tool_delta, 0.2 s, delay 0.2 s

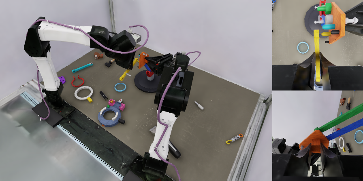R 58 547 720, -62 0 78, 1 100 1, 21. L -31 562 692, 45 67 59, 80 -1 -60, 10. Camera 776, 0 73 68, 100 1 0

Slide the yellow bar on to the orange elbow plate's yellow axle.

R500500500500500500479 L499501502500500501490
